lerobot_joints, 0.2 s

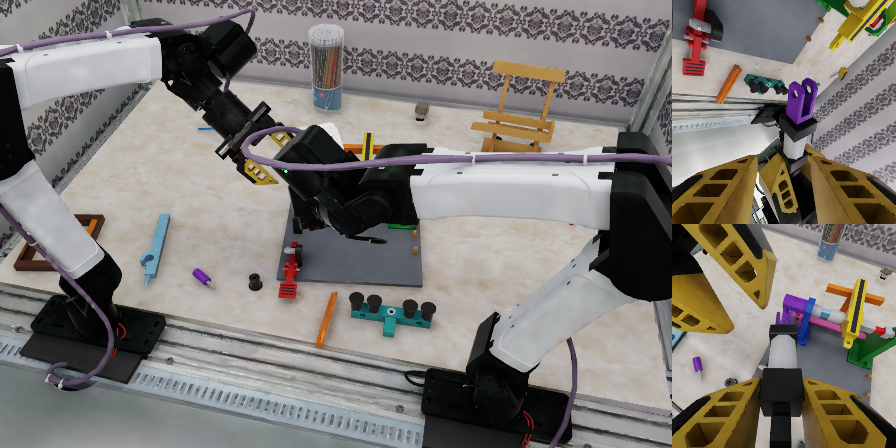R joints 80 69 52 -31 39 32, 161 -14 206, 71 40 -58, 51 -86 3, 26. L joints -28 80 68 -56 46 -74, 196 50 217, -14 -75 -65, 61 -58 54, 37. Camera -433 -181 755, 69 17 -70, 23 -97 -1
{"right_j1.pos": 79.5, "right_j2.pos": 68.9, "right_j3.pos": 52.3, "right_j4.pos": -31.1, "right_j5.pos": 39.0, "right_j6.pos": 31.7, "right_grip.pos": 28, "left_j1.pos": -27.9, "left_j2.pos": 79.7, "left_j3.pos": 68.5, "left_j4.pos": -56.4, "left_j5.pos": 46.3, "left_j6.pos": -73.7, "left_grip.pos": 40}

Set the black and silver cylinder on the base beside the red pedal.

{"right_j1.pos": 80.5, "right_j2.pos": 69.6, "right_j3.pos": 51.7, "right_j4.pos": -29.2, "right_j5.pos": 39.3, "right_j6.pos": 31.5, "right_grip.pos": 0, "left_j1.pos": -29.5, "left_j2.pos": 77.6, "left_j3.pos": 67.3, "left_j4.pos": -54.3, "left_j5.pos": 45.8, "left_j6.pos": -75.1, "left_grip.pos": 40}
